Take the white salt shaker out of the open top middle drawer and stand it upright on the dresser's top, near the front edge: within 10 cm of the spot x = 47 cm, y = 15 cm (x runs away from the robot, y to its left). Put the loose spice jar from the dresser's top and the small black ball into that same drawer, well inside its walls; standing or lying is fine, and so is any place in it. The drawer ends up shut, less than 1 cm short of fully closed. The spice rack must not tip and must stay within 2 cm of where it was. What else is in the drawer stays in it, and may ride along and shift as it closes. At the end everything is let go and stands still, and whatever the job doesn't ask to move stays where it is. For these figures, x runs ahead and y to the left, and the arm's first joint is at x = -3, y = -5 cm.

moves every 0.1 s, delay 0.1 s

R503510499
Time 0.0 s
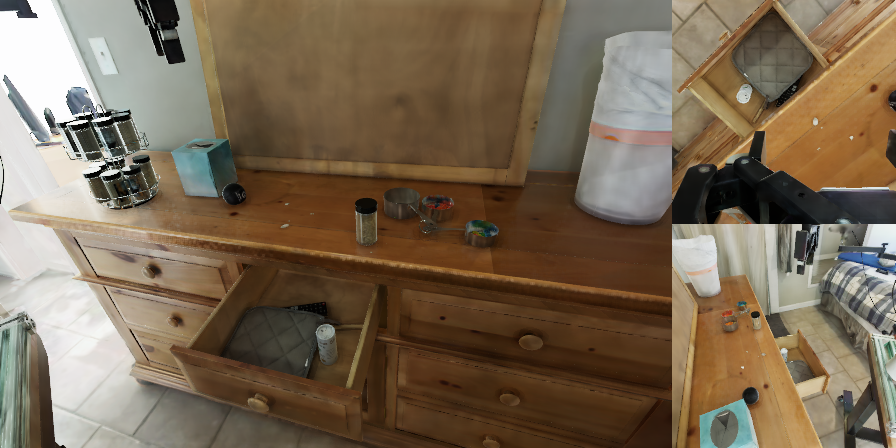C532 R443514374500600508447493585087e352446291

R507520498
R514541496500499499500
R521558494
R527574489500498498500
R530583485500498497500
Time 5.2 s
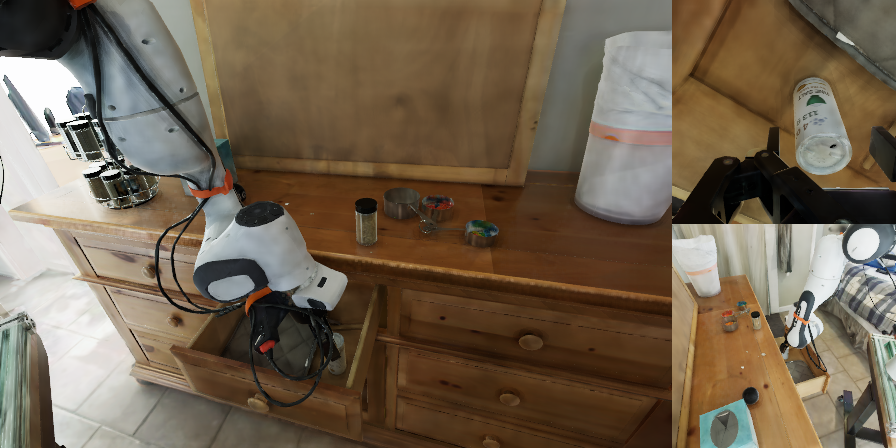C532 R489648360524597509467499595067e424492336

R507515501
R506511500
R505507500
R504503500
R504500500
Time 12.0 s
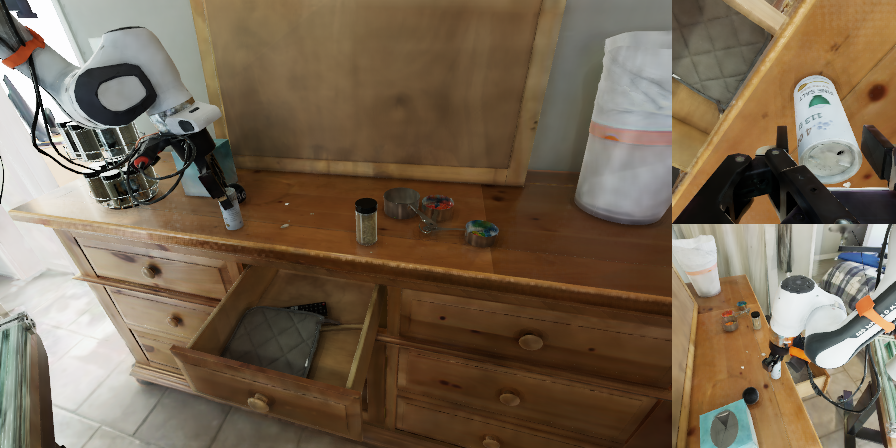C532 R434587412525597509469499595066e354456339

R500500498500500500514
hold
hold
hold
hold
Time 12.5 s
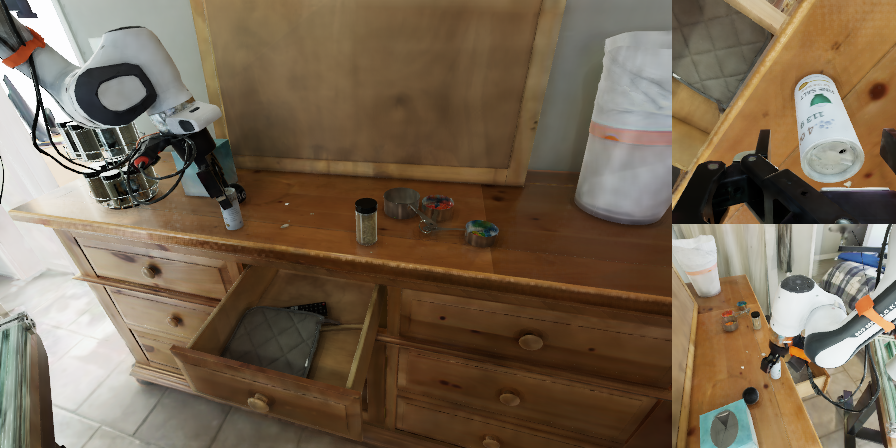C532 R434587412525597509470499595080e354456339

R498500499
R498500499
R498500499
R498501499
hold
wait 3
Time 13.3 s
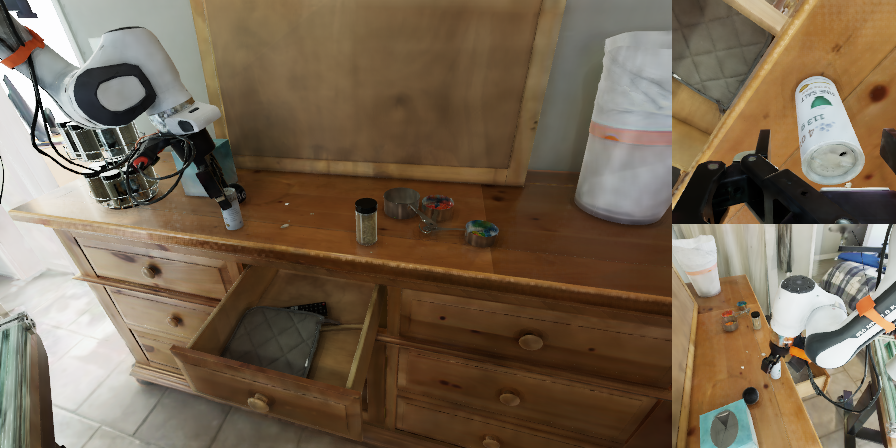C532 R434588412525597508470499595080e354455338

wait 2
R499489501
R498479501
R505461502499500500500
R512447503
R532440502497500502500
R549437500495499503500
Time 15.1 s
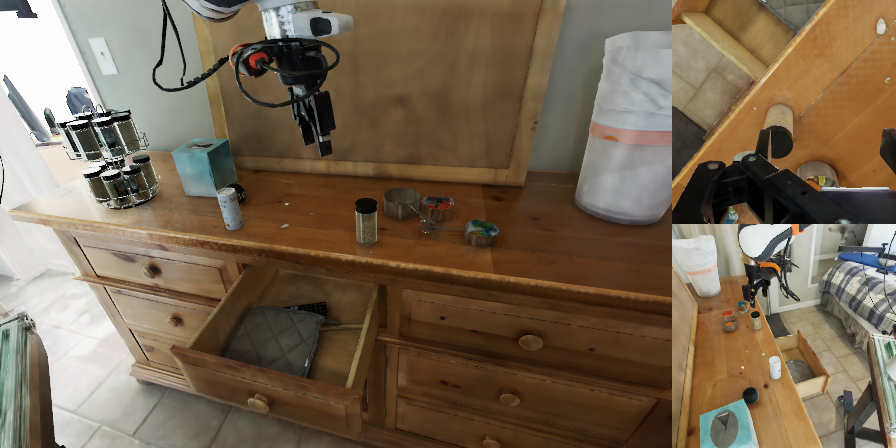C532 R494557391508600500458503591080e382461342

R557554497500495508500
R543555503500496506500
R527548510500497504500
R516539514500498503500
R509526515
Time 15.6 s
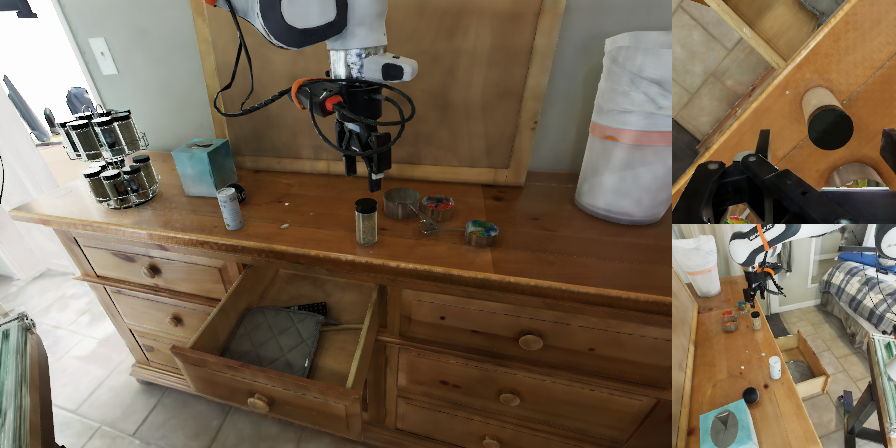C532 R508572386501600499455501589080e397473349

R507516514
R506511512
R506509509
R505510508
R504511508
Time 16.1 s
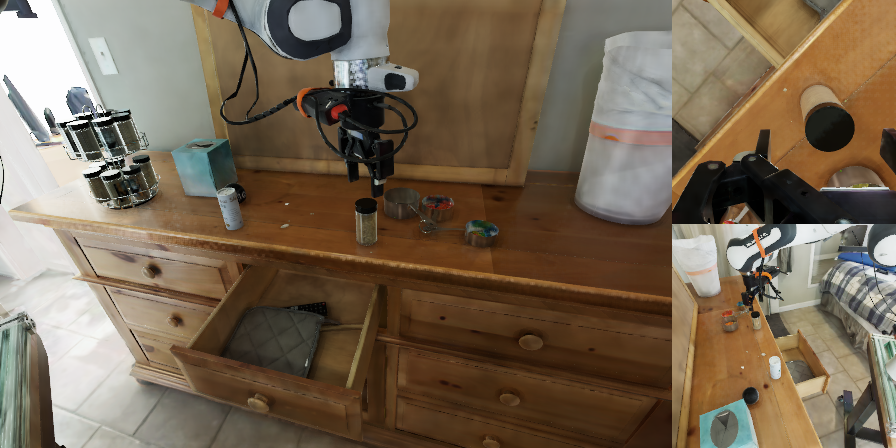C532 R509573388501600499454502589080e399476351

R504510506
R504508504
R503505503
R501501502
R500498501
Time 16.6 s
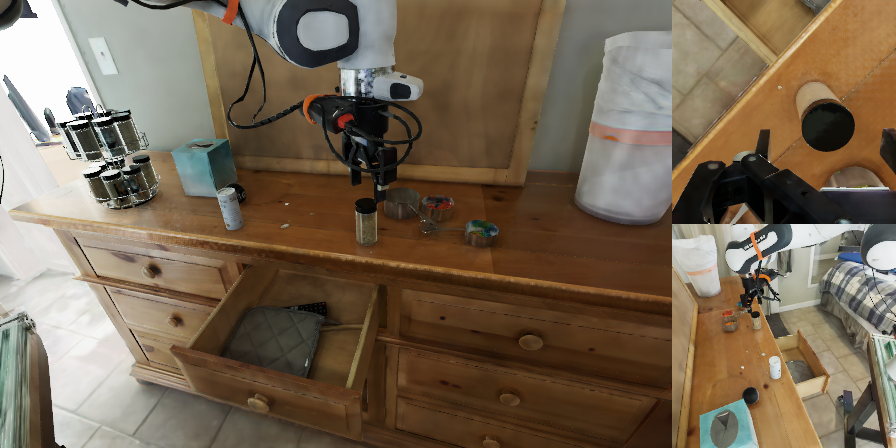C532 R510577389500600500454500589080e401478351

R499497500
R499497499
R498498499
R498499498
R498499498
R498499498
R498499498
R498499498
R498499499
R498499499
R498499499
R498499499
R498500499
R498500499
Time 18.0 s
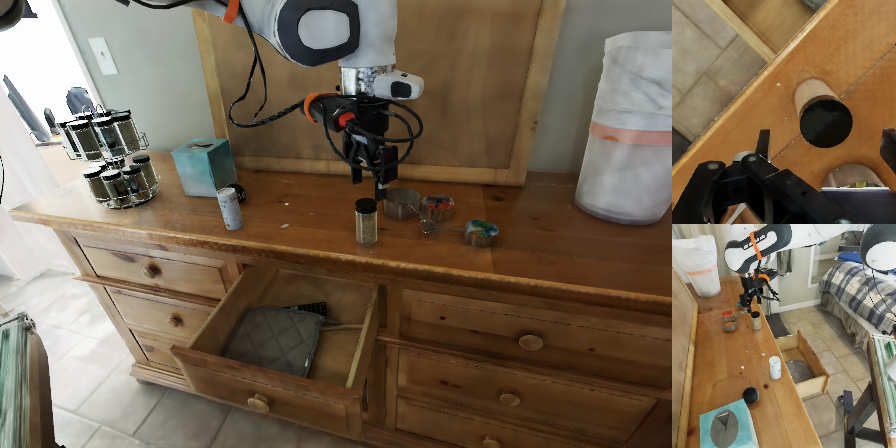C532 R511576390500600500454499589080e401479351

hold
hold
hold
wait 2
R499503501
R499506501
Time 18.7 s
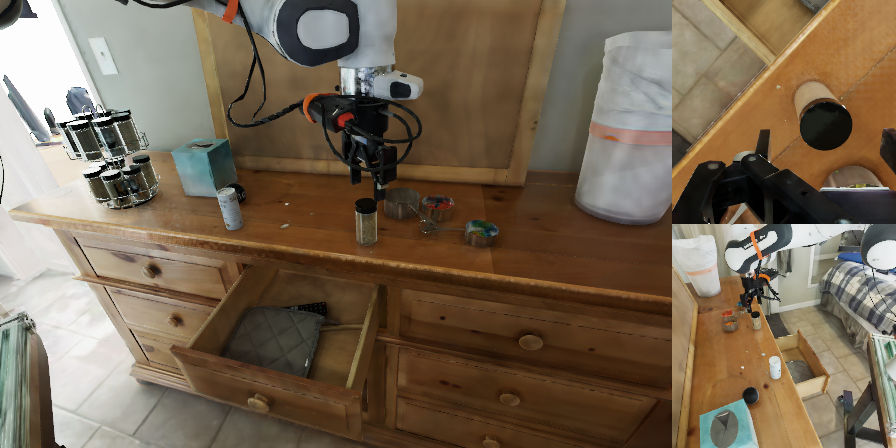C532 R510576390499600500454499589080e401478351

R500507501
R501509502
R502510503
R503511503
R504512503
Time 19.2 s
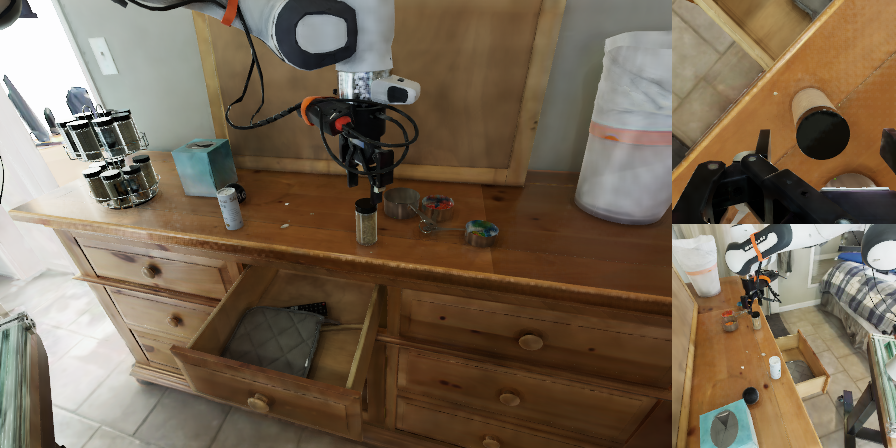C532 R508578390498600500454499589080e401478351

R505513503
R506513503
R506514503
R507515503
R508515502
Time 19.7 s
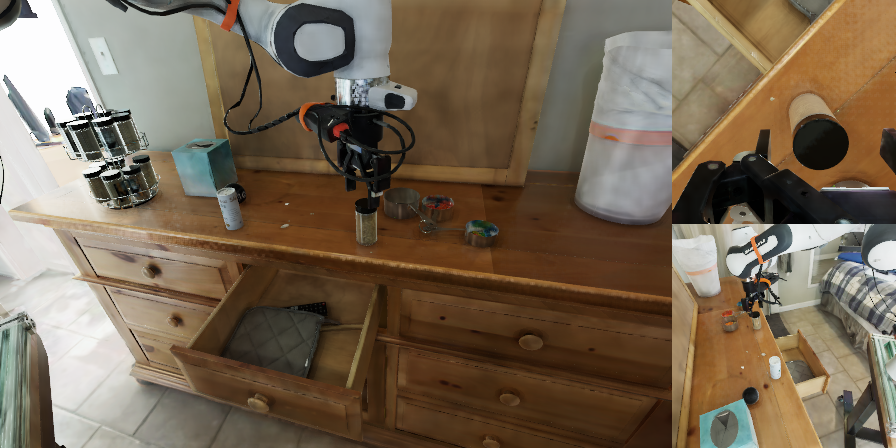C532 R507580390498600500454499589080e401479352

R509515502
R509516502
R509515502
R509516503
R509516503
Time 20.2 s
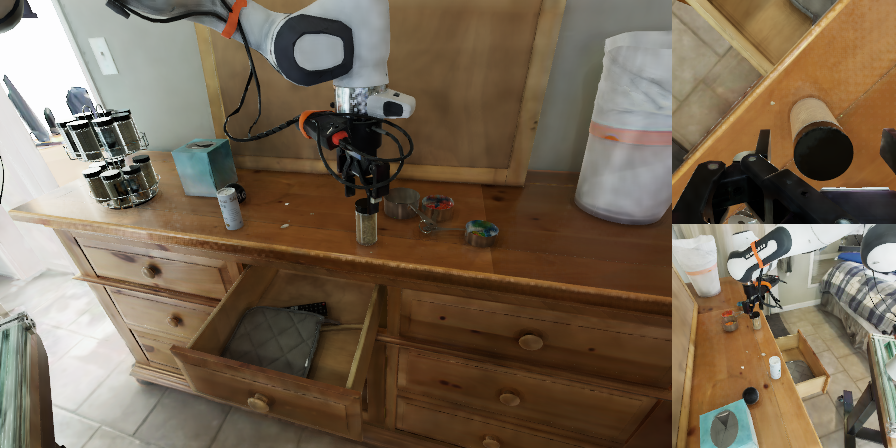C532 R507583390498600499454500589080e401479352

R509516503
R509516503
R510517503
R510515503
R510512503
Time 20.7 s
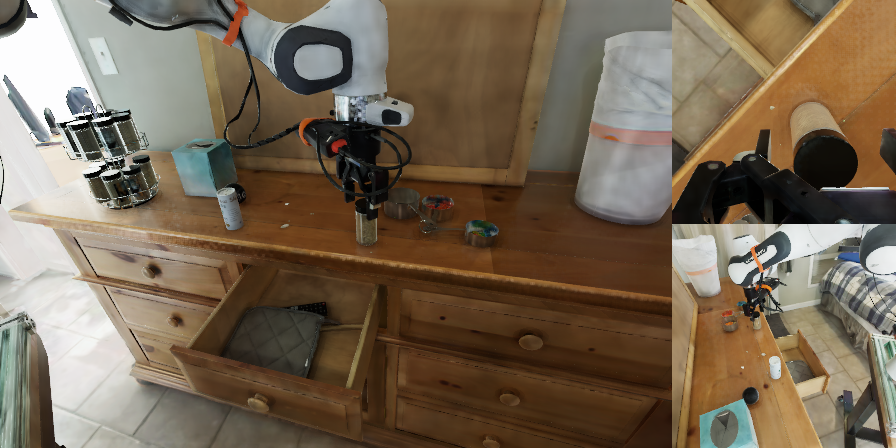C532 R507586390498600499454500589080e401480353

R510510503
R510508503
R511507503
R510507503
R509507502
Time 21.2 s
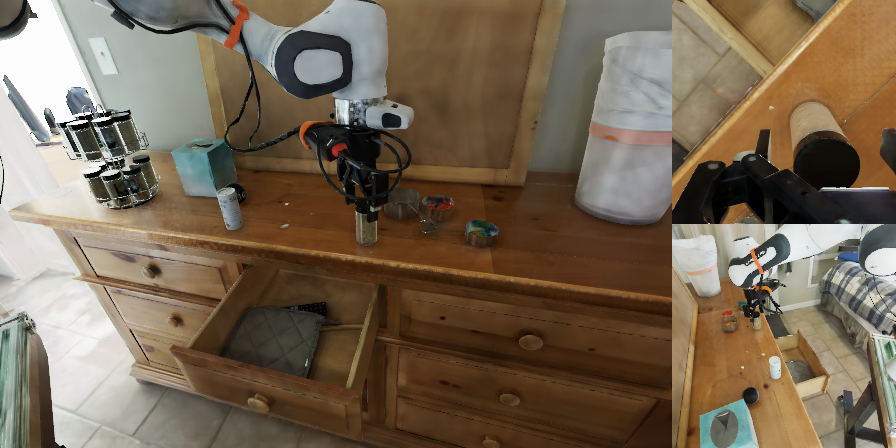C532 R507588390499600500454500589080e401481353

R507505502
R505502503
R504500503
R503498503
R501498502
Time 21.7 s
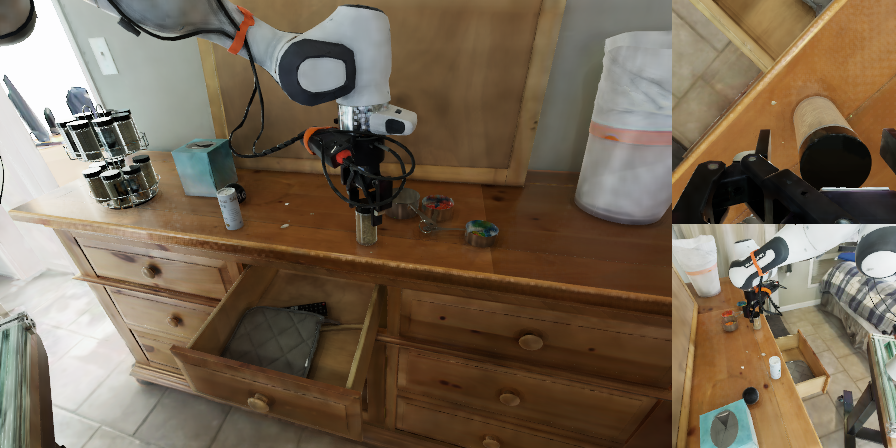C532 R509589390500600500454500589080e402482353

hold
hold
hold
R499500499
R498500499
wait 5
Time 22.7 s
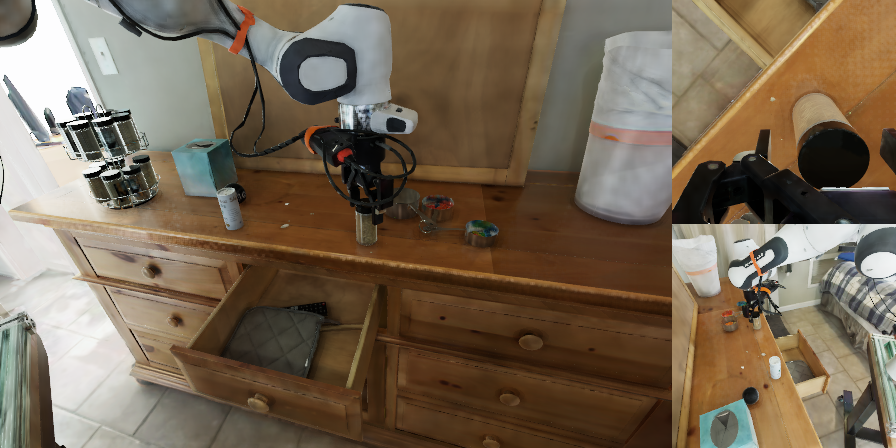C532 R509589390500600500454500589080e403482353

R500500500500500500460
R500500500500500500460
R500500500500500500460
R500500500500500500460
R500500500500500500460
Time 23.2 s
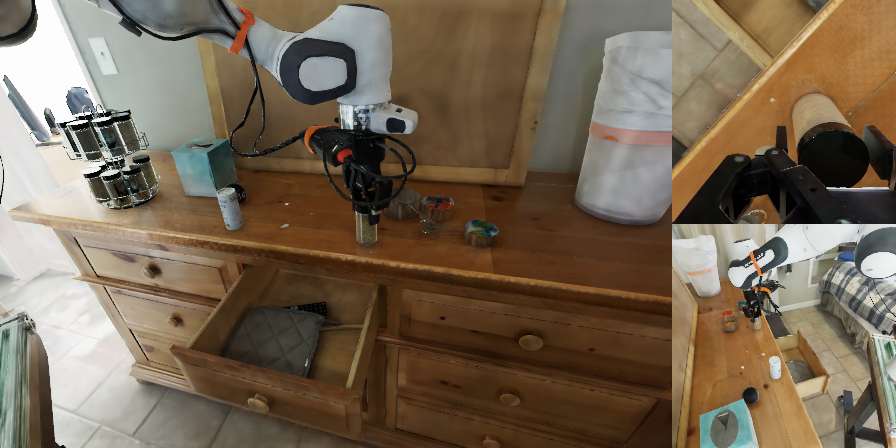C532 R509589390500600500454500589048e403482353

R500500500500500500460
R500500499500500500460
R500500499500500500460
R499490498500500500460
R498480496
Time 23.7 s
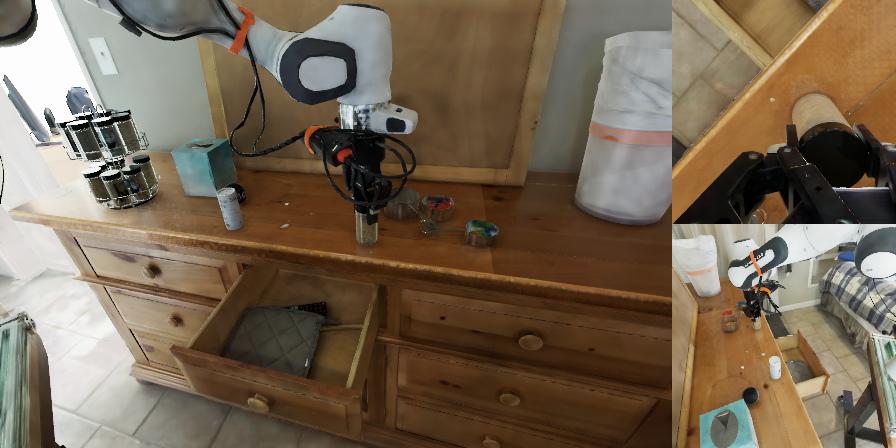C532 R509589390500600500454500589044e402481353

R490466482
R482453468
R468458446
R452469431500501501490
R441499426500501501490
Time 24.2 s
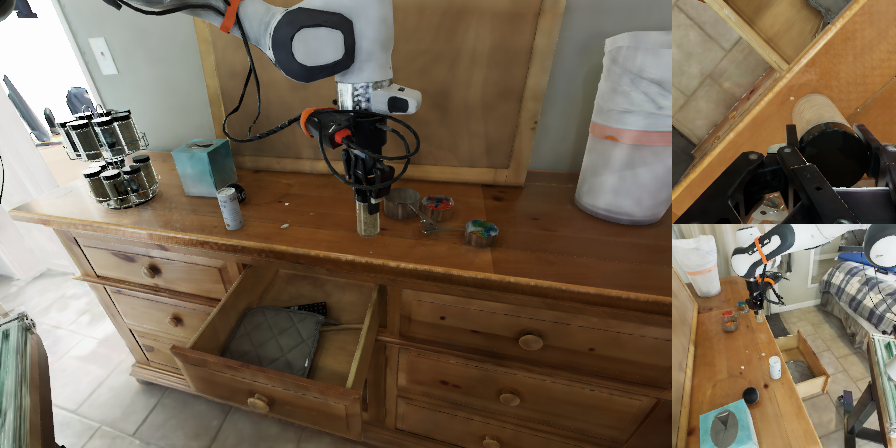C532 R507578380500600499455501589044e399474348

R437525427501501501490
R440552438501501500490
R445569447501501500490
R455579460500501499490
R464585472501501499490
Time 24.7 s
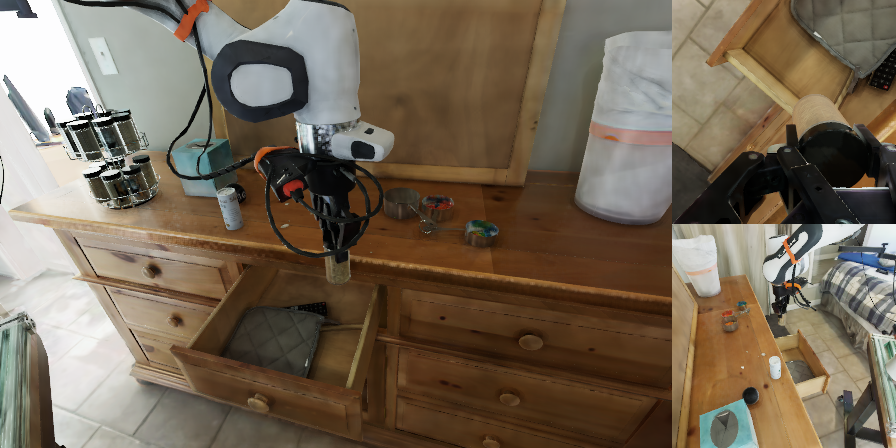C532 R491594358498600500458500591044e394466342

R475588480501502498490
R484591483
R492591486499502498490
R496590489498501498490
R501580493498501497490
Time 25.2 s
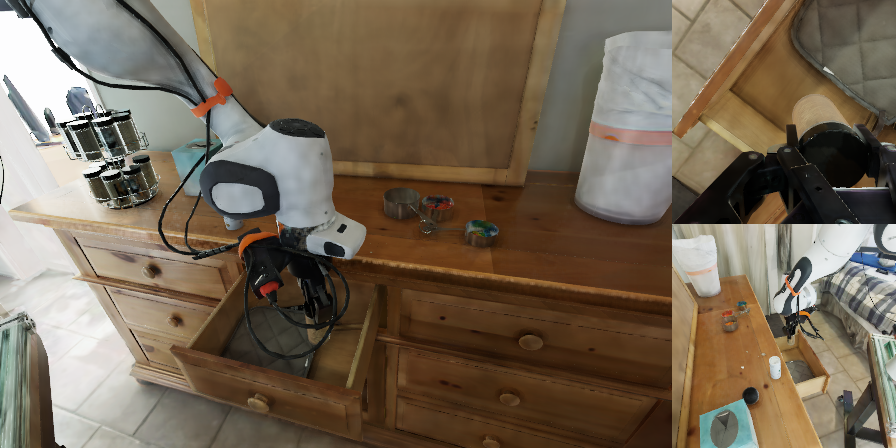C532 R482626353497600501462498592044e403476347

R505571497499500497490
R508558498499500497490
R509547499500499497490
R510534498500499497490
R510525498500499497490
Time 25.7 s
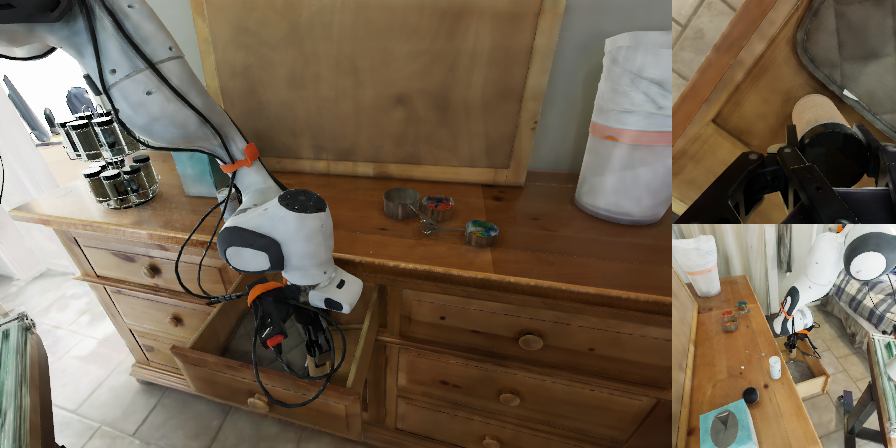C532 R481649353497600501463498593044e413491351

R509514497500499496490
R507507497499499496490
R505502496499499497490
R504500496499499497490
R504499495499499497490
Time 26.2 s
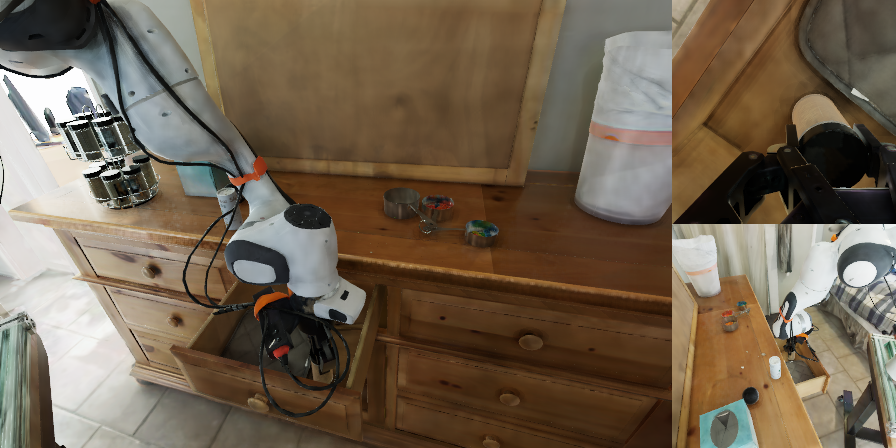C532 R482652354497600501463498593044e415496351

R503499495499499497490
R502500495
R500500495
R498500496
R498499497
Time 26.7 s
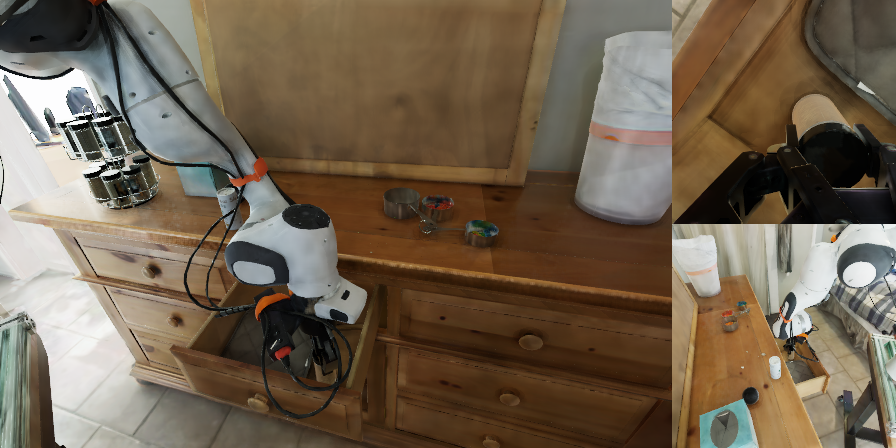C532 R484653353500600501462499592044e415496351

R497499499
R498498500
R498498501
R498498501
R499498501
R499498501
R499498501
R499498501
R499498500
R499498500
R500498500
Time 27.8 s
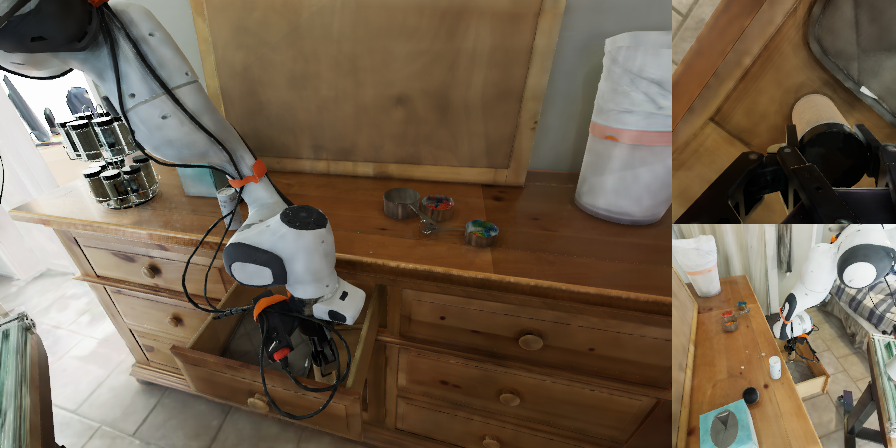C532 R483652353500600500462500592044e415496351

R500498500
hold
hold
hold
R500500499500500500526
R500500499500500500526
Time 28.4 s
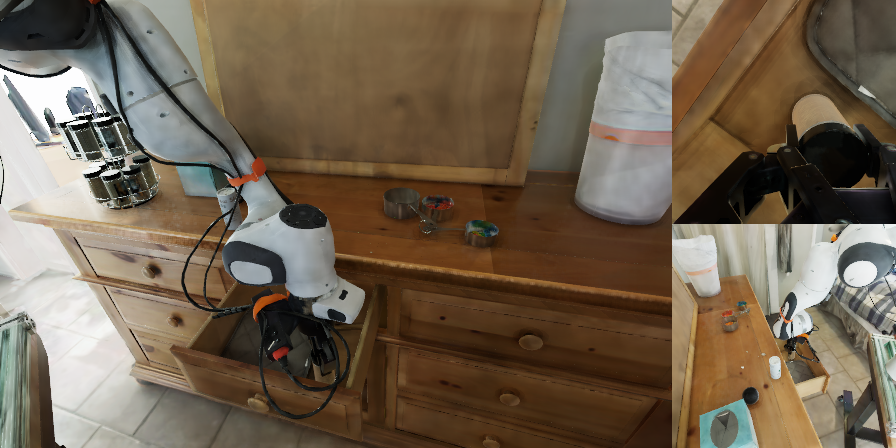C532 R483652353500600500462500592044e415495351

R500500500500500500526
R501500500500500500519
R501500500500500500511
hold
hold
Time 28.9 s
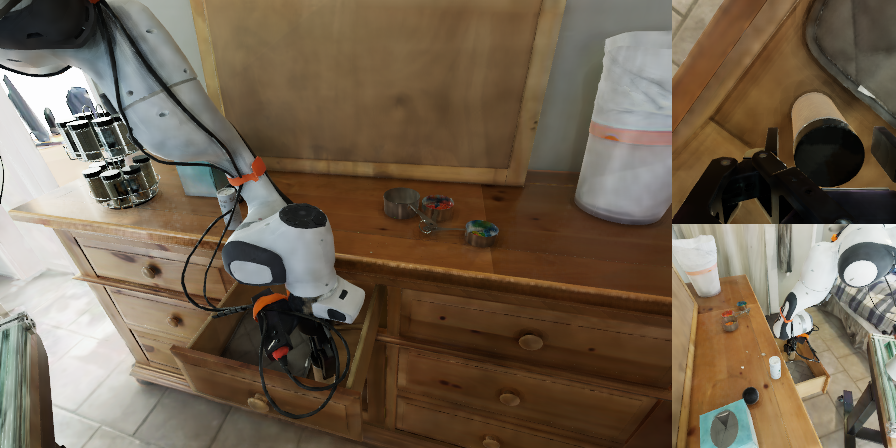C532 R483652353500600500462500592070e415494351

hold
R499490500
R499479500
R494458500
R488440500
R476423504500502502500
R466413508500504502500
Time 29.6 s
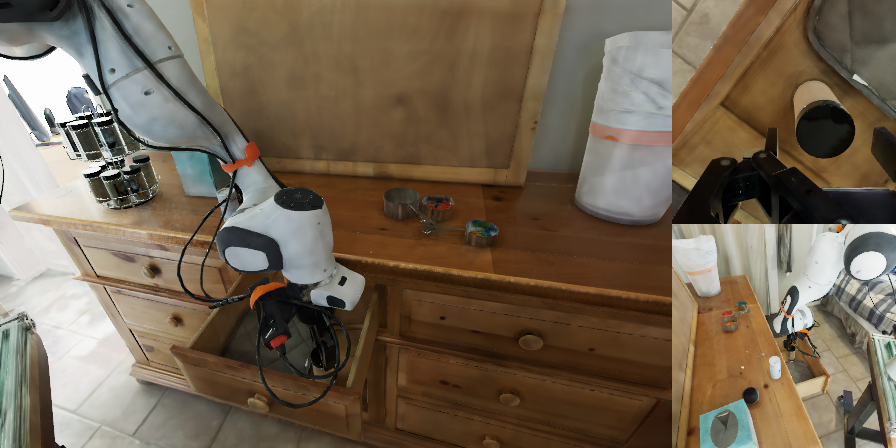C532 R484639353502600500461500592070e408485349

R456409515500506503500
R450410521500506503500
R447415529500507503500
R447420534500508503500
R449425540500509503500
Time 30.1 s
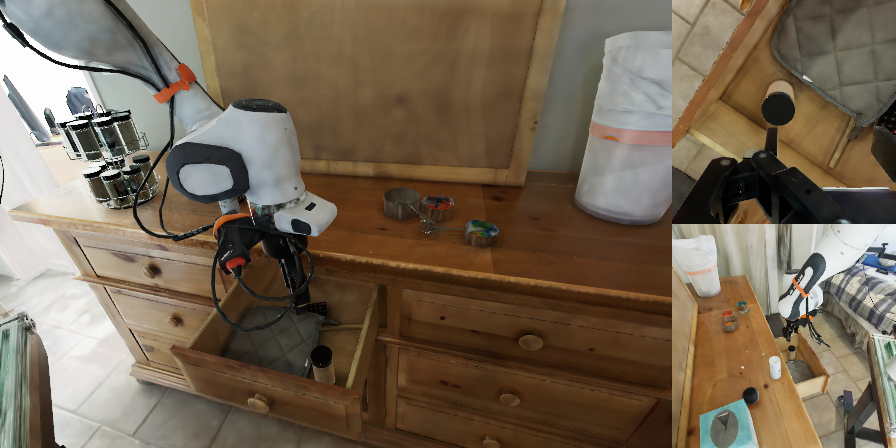C532 R471608362502600500467500594070e389464341

R452429545500509502500
R455434551500510502500
R458438555500510501500
R461444559500510501517
R465447563499510501517
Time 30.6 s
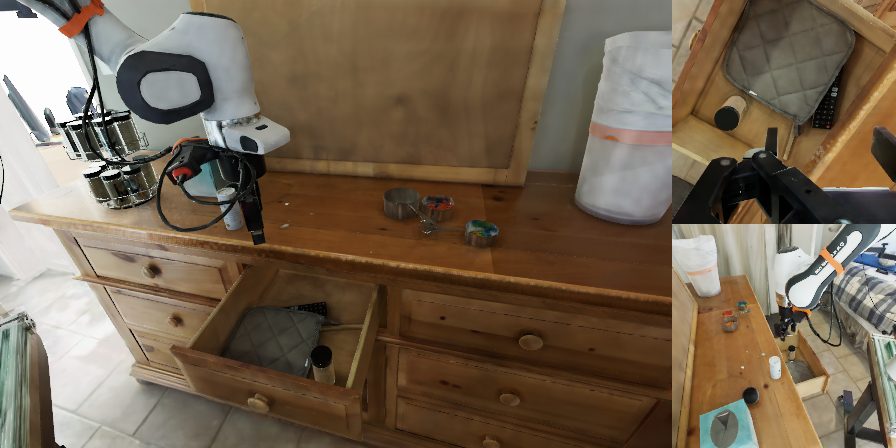C532 R454584383500600502476498597072e376452327

R469453568498510500514
R472457572497510499505
R473467576496509498500
R473476579495509498500
R473492581494509498500
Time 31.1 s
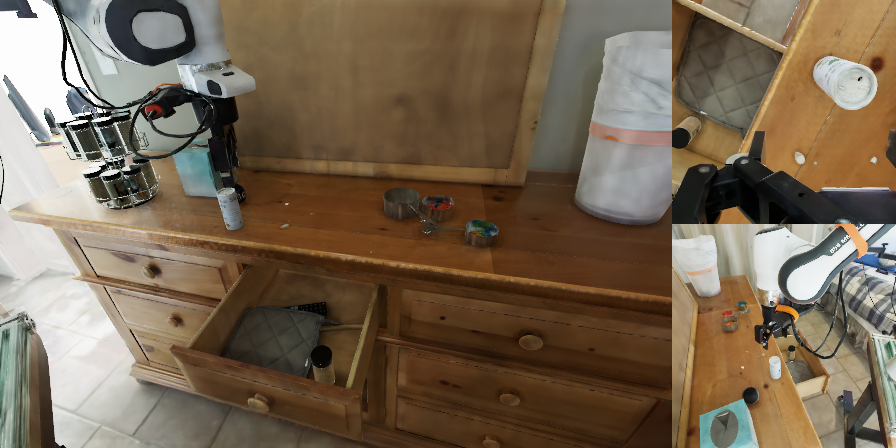C532 R439569410498600505486494599087e371451327

R473506584494509498500
R476525577494508497500
R478540570494507497500
R485549552494506497500
R493551538495505498500
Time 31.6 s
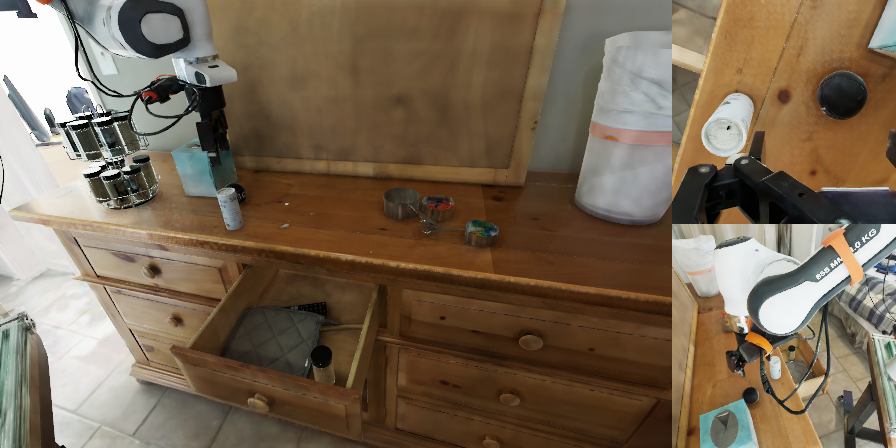C532 R425574436498600503492497600087e367458342

R502542525496504498500
R507532517498503498500
R510519513499503498500
R509509511
R507504510
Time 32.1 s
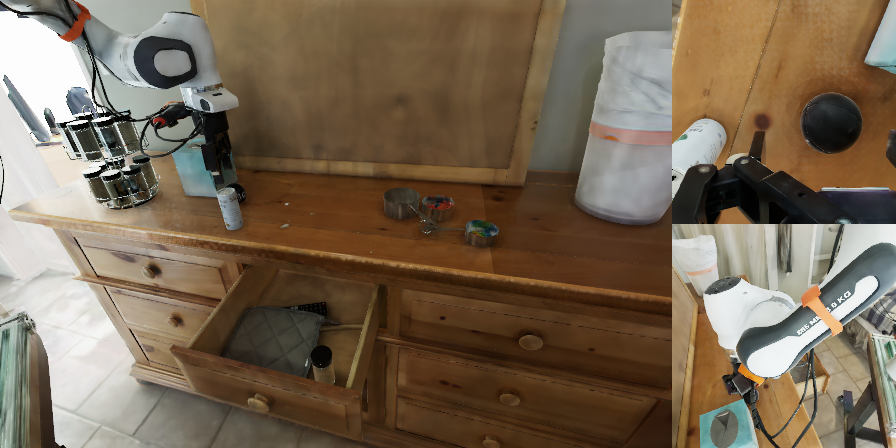C532 R424586439500600500494500600087e365465352

R506502510
R505502510
R505503509
R505504508
R504504505
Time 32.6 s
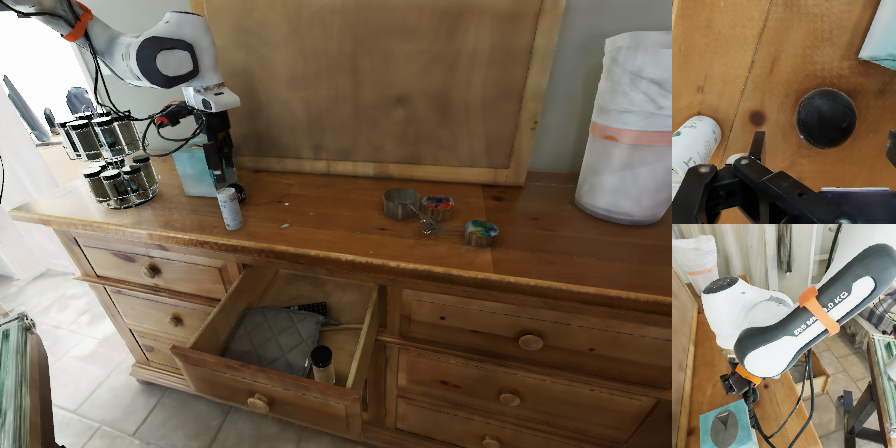C532 R425586441500600501495499600087e365465353

R502503503
hold
hold
R498498498
R498498497
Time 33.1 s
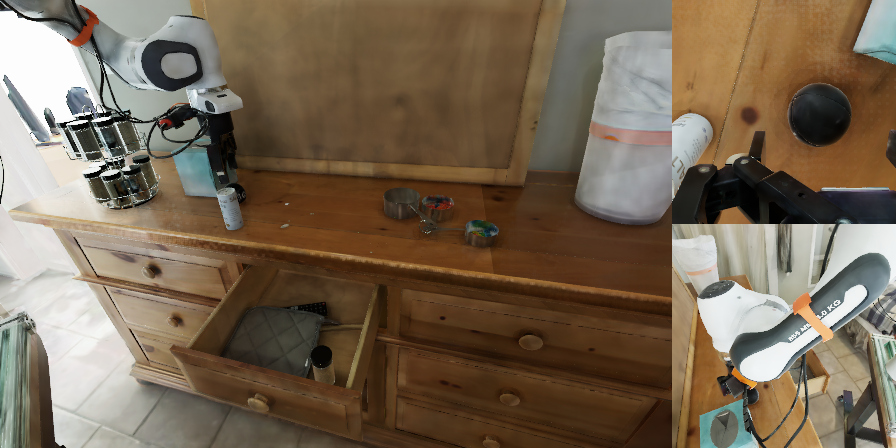C532 R426587443501600501496499600087e366467354

R499498497
R499498497
R499498498
R499498498
R500498498
R500498499
R500498499
R500498499
R500499499
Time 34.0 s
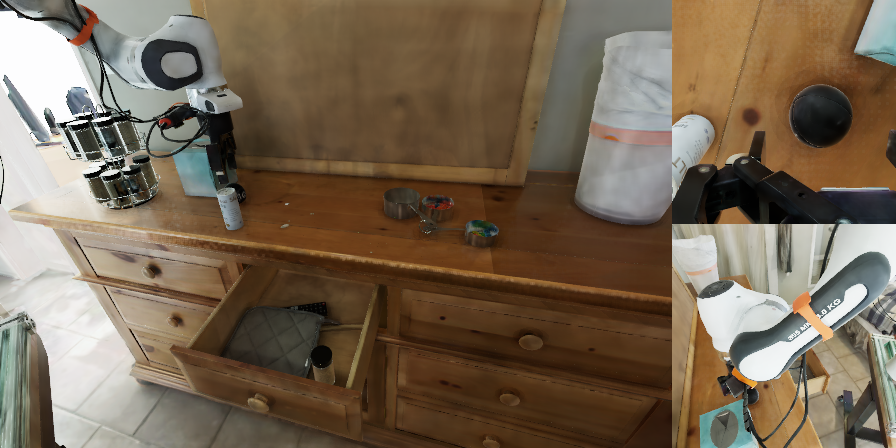C532 R426587442501600500496500600087e366467354

R500499498
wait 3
R500504499
R500507500
R500508500
R501511501
R502513503
R502514504
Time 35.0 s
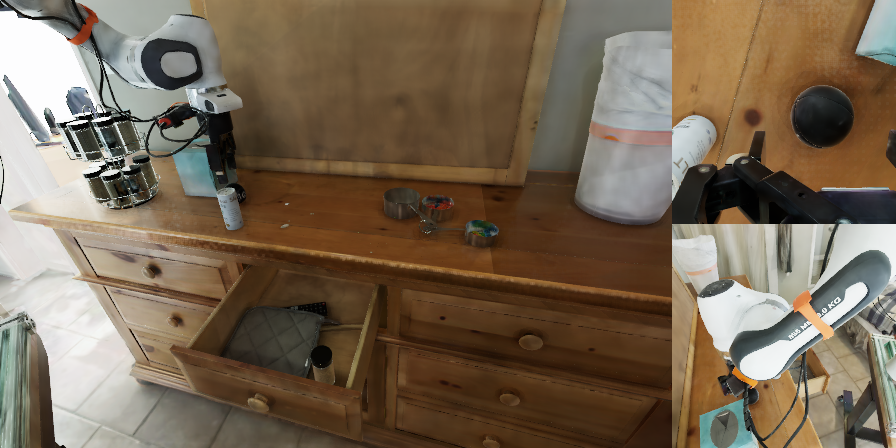C532 R426587442500600500496500600087e366467354

R502516505
R502517507
R502516508
R502516509
R502517509
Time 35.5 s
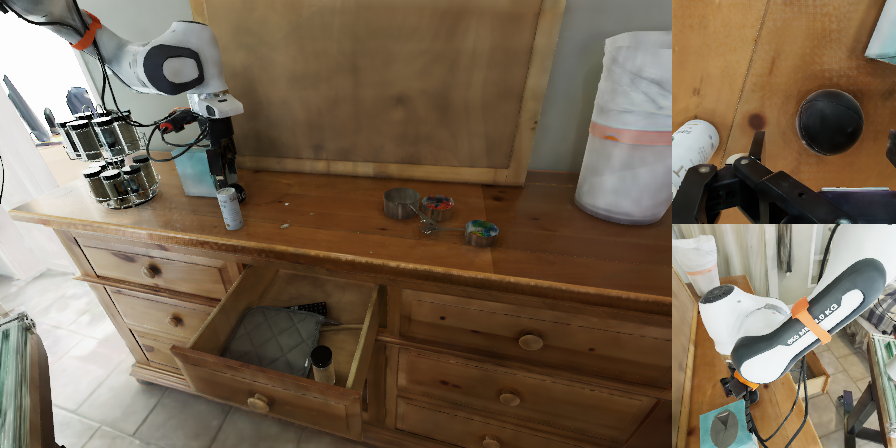C532 R425590441500600498496502600087e366468355

R502516509
R501517509
R501517509
R500516508
R500517508
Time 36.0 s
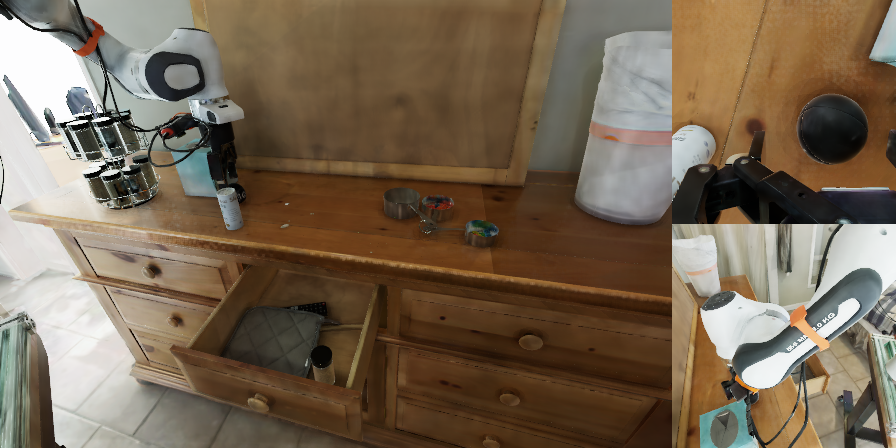C532 R425593441500600498496502600087e366469357

R500517508
R501517508
R501517507
R501518507
R502516507
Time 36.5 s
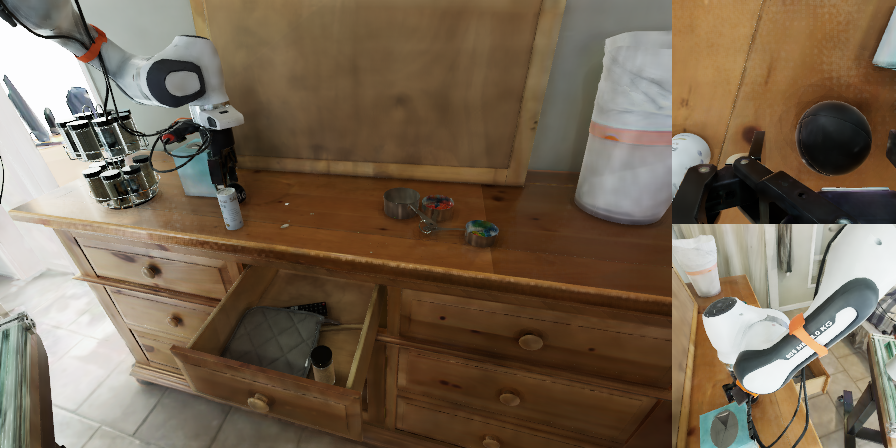C532 R425596441500600498497502600087e366470358

R502513507
R502511507
R502509507
R502508507503499500500
R502507506
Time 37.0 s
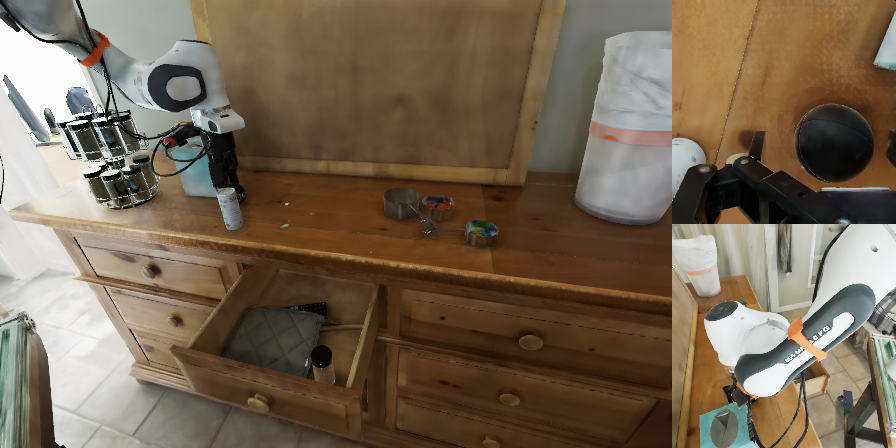C532 R425598442500600499497501600087e366471359

R501506504
R501503502
R500500502
R500499502
R500498502
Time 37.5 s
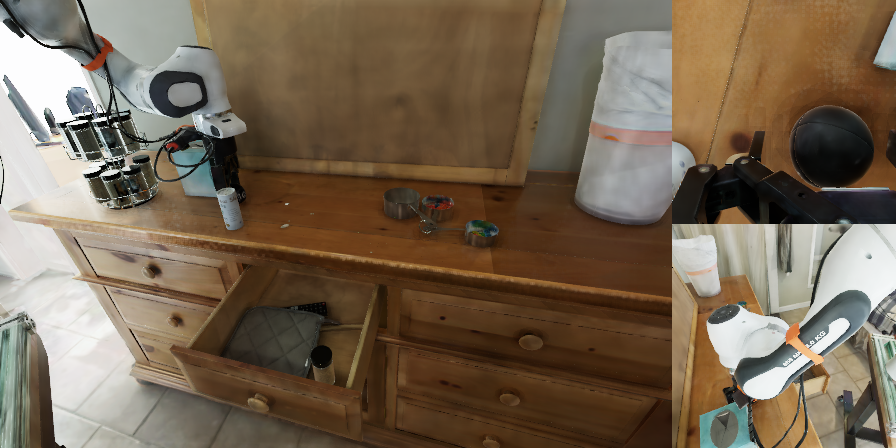C532 R425600443501600501496499600087e366472360

R500498501
R500498501
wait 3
R500500499499500500460
R500500499499500500460
R499500499499500500460
R499500499499500500460
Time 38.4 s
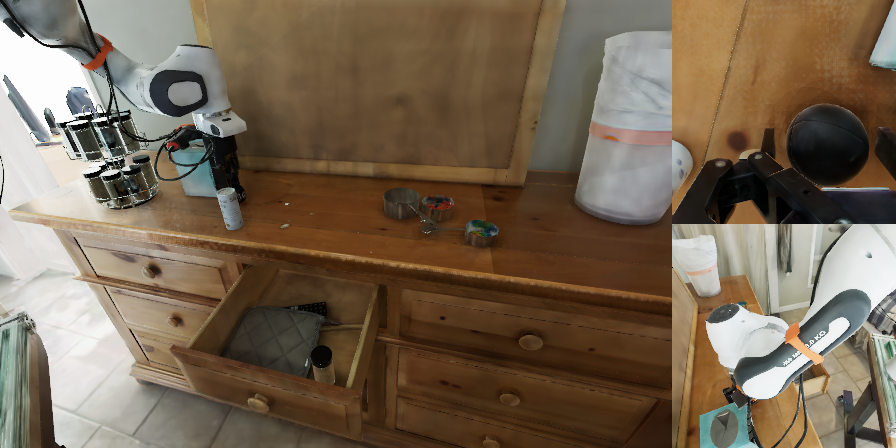C532 R425600443501600501496499600064e366472360

R499500499499500500460
R499501499499500500460
R499501498499500500460
R499501498499500500460
R499501498499500500460
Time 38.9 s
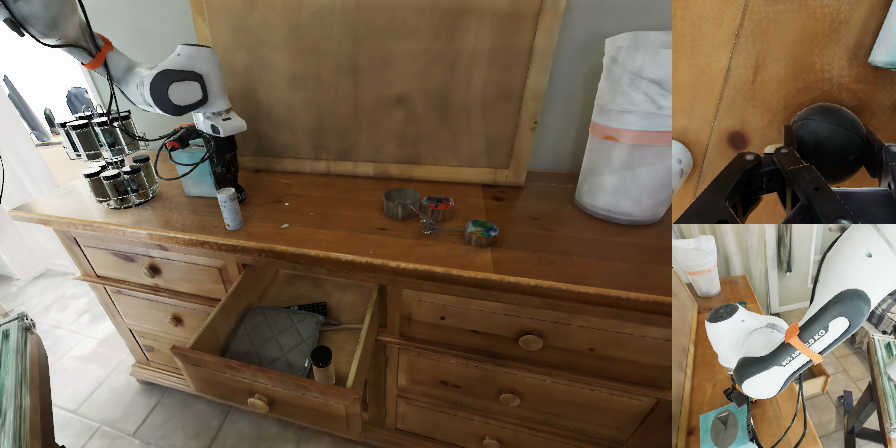C532 R425599443500600501496499600047e366472359

R499501498
R500501499
R500501499
hold
hold
hold
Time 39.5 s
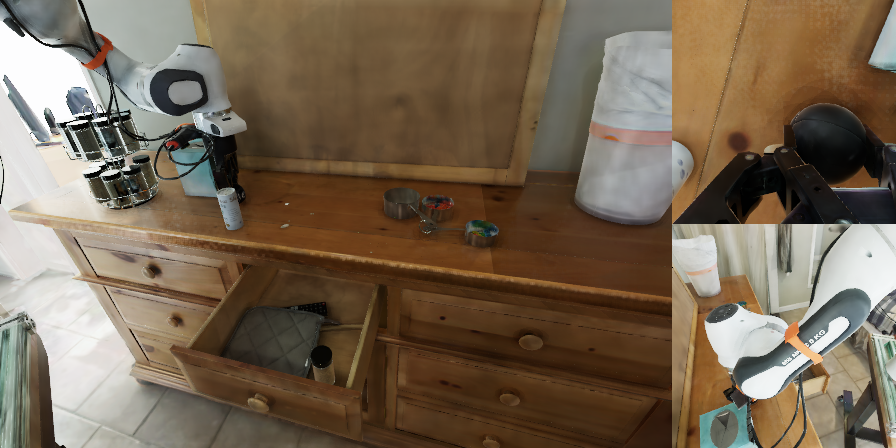C532 R425599443500600500495500600047e367472359

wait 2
R503490499
R505478499
R521463493500499500490
R536449487501498500490
R553444472502493501490
R563445459503488502490
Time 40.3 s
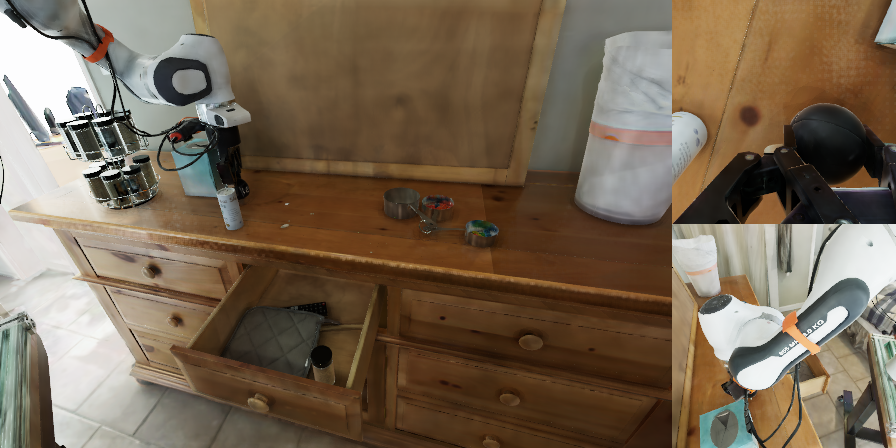C532 R433591440502600497493503600047e369470357

R562457442503483502490
R557468430503479502490
R540483419503476502490
R526492413503473502490
R512503411504471502490
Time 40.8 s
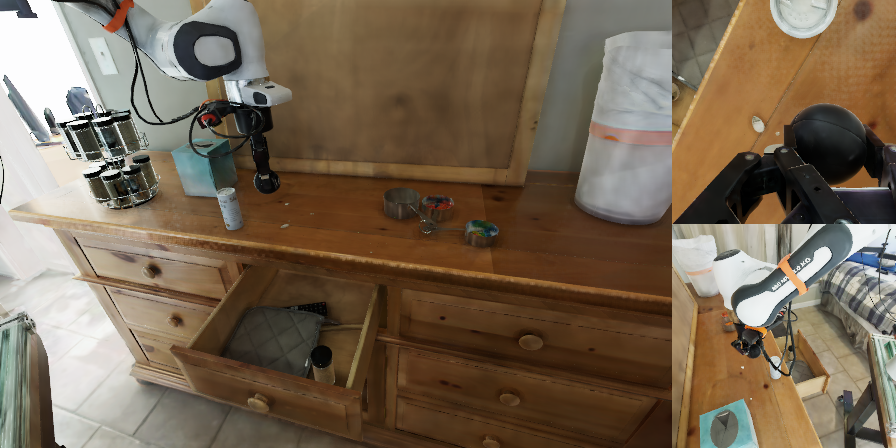C532 R457582415500600496470504595047e378462346

R502510410505469501490
R491521412505468501490
R484528414505468500490
R478539420506468500490
R475548426506468500490
